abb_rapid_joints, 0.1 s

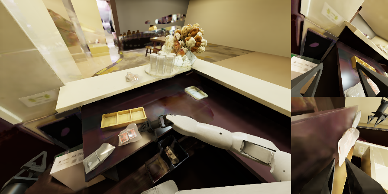R joints -22 -49 50 108 55 36 12, 473 -15 28, 16 90 -41, -7 43 90, 28. L joints -32 15 39 -129 68 36 0, 412 477 148, 98 -4 -20, 8 -82 56, 89. Torso joints -380. Base. Head -17 42. Camera 170 42 618, 71 -22 -67, -30 -95 0
T_ROB_R: MoveAbsJ [-22.5,-49.1,50.2,108.4,55.4,35.9,12.4], vmax, fine, tool0;
T_ROB_R: g_MoveTo 27.9;
T_ROB_L: MoveAbsJ [-32.4,15.4,38.5,-129.2,68.2,35.5,0.3], vmax, fine, tool0;
T_ROB_L: g_MoveTo 89.0;
Set_torso [-380.0];
Set_base [0.0,0.0,0.0];
Set_head [-17.2,41.8];

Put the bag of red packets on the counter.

T_ROB_R: MoveAbsJ [-22.7,-47.7,50.3,108.4,55.9,34.8,13.3], vmax, fine, tool0;
T_ROB_R: g_MoveTo 28.6;
